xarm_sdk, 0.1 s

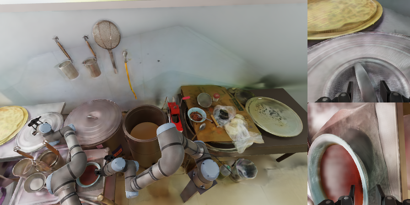R 364 361 45, 29 56 -78, -36 -69 -63, 35. L 1000 768 66, 64 48 -60, 60 -80 0, 44. Camera -105 140 1198, 60 -30 -74, -45 -89 0
right.set_servo_cartesian([363.9, 361.0, 44.8, -141.0, 0.1, -27.8])
right.set_gripper_position(335)
left.set_servo_cartesian([1000.0, 768.4, 65.9, -179.6, -53.1, 36.8])
left.set_gripper_position(428)

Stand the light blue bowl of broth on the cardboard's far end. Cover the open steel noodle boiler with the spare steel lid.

right.set_servo_cartesian([365.1, 361.3, 43.2, -141.0, 0.0, -27.9])
right.set_gripper_position(1)
left.set_servo_cartesian([1000.1, 768.2, 65.4, -179.6, -53.1, 36.8])
left.set_gripper_position(35)
